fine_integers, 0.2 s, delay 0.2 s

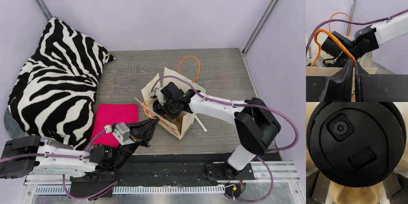R 262 -49 67, 28 33 -90, 78 -62 2, 82. L 135 21 304, 67 -62 40, -73 -65 22, 3. Camera -110 15 856, 50 2 -87, -1 -100 -3
26152,-4922,6728,-26094,-12667,-6084,8228,13451,2098,30367,13457,-3449,18683,302

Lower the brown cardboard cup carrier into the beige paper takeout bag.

26210,-4548,8037,-25885,-12314,-6455,8720,13646,2066,29843,13764,-3559,18755,0
